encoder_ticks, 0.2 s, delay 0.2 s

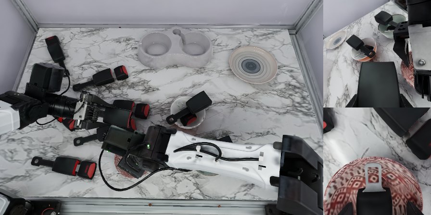R joints 74 127 104 -48 5 12, 160 83 70, 18 29 -94, 87 -49 2, 64. L joints -20 87 47 -14 60 74, 254 149 153, -2 -91 -41, -90 19 -38, 48. Camera 1 -6 720, 44 2 -90, 1 -100 -1
2886,3496,3237,1501,2105,2179,64,1822,3034,2583,1884,2730,2892,48

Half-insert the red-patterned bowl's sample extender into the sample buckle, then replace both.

2887,3521,3222,1521,2096,2177,59,1822,3034,2583,1884,2730,2892,5
